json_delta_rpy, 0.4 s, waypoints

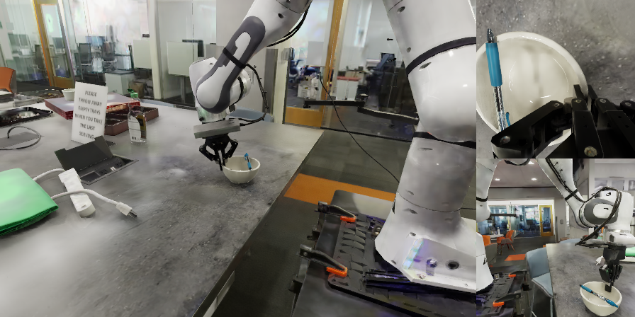R 550 -169 52, -16 -10 -98, 86 48 -19, 8. Camera 145 624 461, 37 -84 -39, -91 -42 3

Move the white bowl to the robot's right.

{"arm": {"position": {"x": -1.2, "y": -1.5, "z": -1.4}, "rotation": {"roll": 0.5, "pitch": 0.0, "yaw": 0.8}, "grip": 0.32}}
